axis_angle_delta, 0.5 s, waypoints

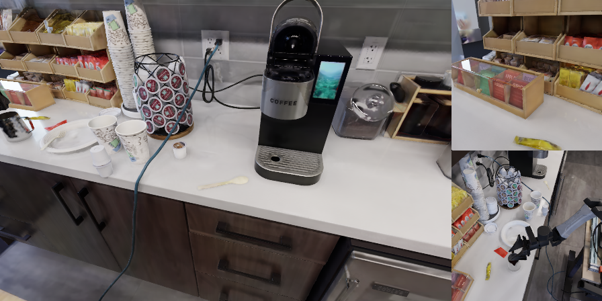R 510 385 140, 80 60 -7, 60 -80 0, 48. Camera 70 -580 453, 77 24 -59, 30 -95 0

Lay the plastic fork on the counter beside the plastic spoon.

position: -1.6 -7.1 0.7; rotation: -0.56 0.80 -0.21 20.6; gripper: 4.8
